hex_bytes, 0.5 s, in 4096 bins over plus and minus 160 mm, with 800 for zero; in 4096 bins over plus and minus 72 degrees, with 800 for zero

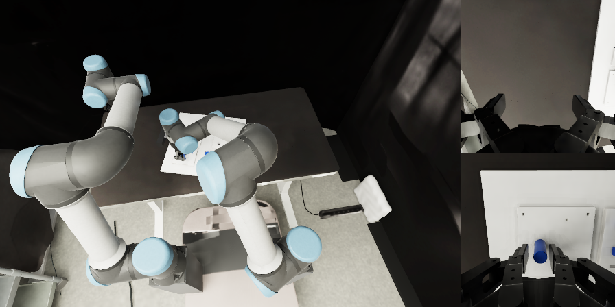R -258 1026 641, 1 100 0, 14 0 99, 28. L -507 859 755, 0 100 0, 99 0 -14, 84. Camera 1076, -2 85 53, 100 2 0

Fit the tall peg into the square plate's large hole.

3CF8EC5AE8017FDA47783800800800800800800018
